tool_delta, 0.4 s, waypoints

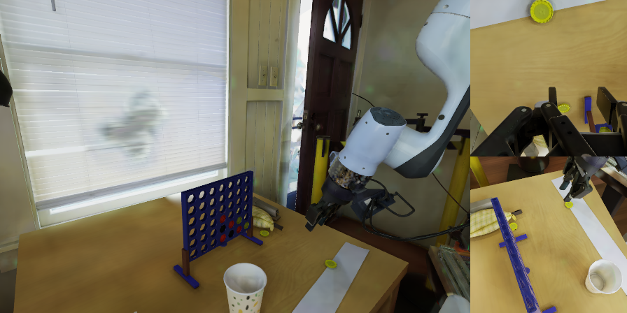R 230 348 611, -24 91 34, -80 1 -60, 46. Camera 479, 0 25 97, 100 -1 0

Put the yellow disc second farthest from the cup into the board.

R566460559499543503499
